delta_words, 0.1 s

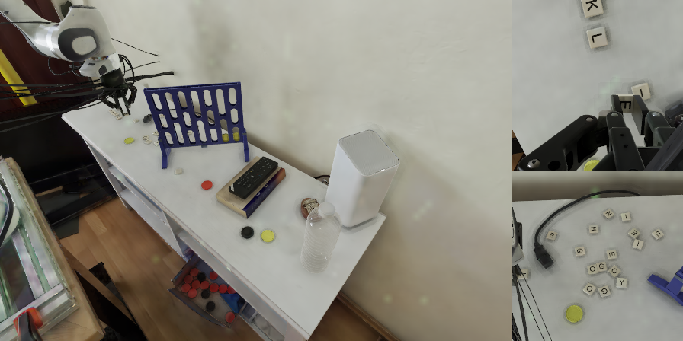R -509 520 865, -2 100 -2, 85 3 53, 18. Camera 569, -2 70 72, 100 3 0

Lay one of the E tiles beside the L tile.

R left 36 down 10 away 18 tipaway 1 ccw 12 tipright 1 close 17
